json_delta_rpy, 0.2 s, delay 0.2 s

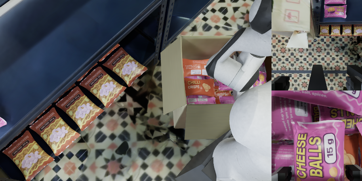R 157 -666 201, -2 2 -100, -69 72 3, 77. L 329 272 868, 0 1 -100, 0 -100 -1, 78. Camera 139 -9 1316, 26 -28 -93, -73 -69 0

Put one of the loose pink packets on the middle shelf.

{"right": {"position": {"x": -0.1, "y": -0.3, "z": -0.1}, "rotation": {"roll": 0.1, "pitch": -0.1, "yaw": 0.4}, "grip": 0.84}}
